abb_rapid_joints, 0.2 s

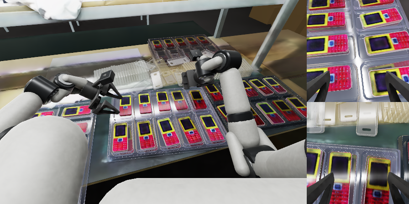R joints -11 3 -7 -119 28 90 19, 588 -108 118, 59 13 -80, 22 -98 0, 74. L joints 4 66 8 -123 24 13 -79, 460 194 117, 2 -77 -64, -100 -2 -1, 75. Torso joints 562. Base. Camera 65 59 535, 70 0 -72, 0 -100 0
T_ROB_R: MoveAbsJ [-10.7,2.9,-7.0,-118.6,27.9,89.6,19.2], vmax, fine, tool0;
T_ROB_R: g_MoveTo 74.3;
T_ROB_L: MoveAbsJ [3.7,65.5,8.1,-123.0,23.7,13.0,-78.5], vmax, fine, tool0;
T_ROB_L: g_MoveTo 74.7;
Set_torso [561.7];
Set_base [0.0,0.0,0.0];

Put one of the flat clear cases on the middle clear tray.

T_ROB_R: g_MoveTo 74.6;
Set_base [8.8,4.6,-0.3];
